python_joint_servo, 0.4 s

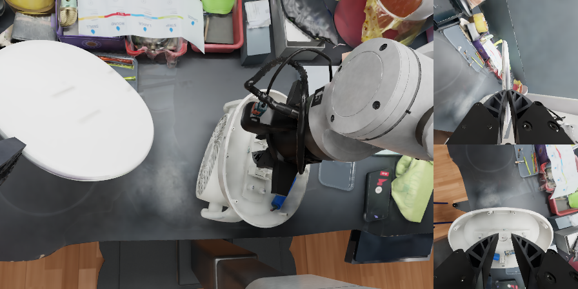R joints 4 -64 -12 -125 140 59 -53, 240 35 241, 6 16 -98, 97 -26 1, 24. L joints 168 -66 -157 -130 -141 56 6, 225 347 317, 76 -48 -44, 31 -33 89, 8. Camera 152 196 712, 19 -18 -97, -3 -98 18
right.servo_j([0.065, -1.125, -0.201, -2.185, 2.447, 1.025, -0.930])
right.gripper.move(0.024)
left.servo_j([2.936, -1.153, -2.747, -2.276, -2.453, 0.976, 0.100])
left.gripper.move(0.008)

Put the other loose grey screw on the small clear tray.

right.servo_j([0.099, -1.152, -0.262, -2.169, 2.356, 1.007, -0.837])
left.gripper.move(0.000)
